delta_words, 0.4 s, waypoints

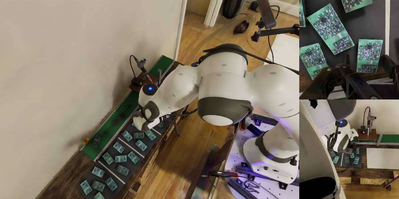R -37 968 472, -12 99 12, -74 0 -67, 57. Camera 993, 0 86 51, 100 0 0

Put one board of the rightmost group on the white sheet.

R right 1 up 3 near 2 tipaway 0 close 1
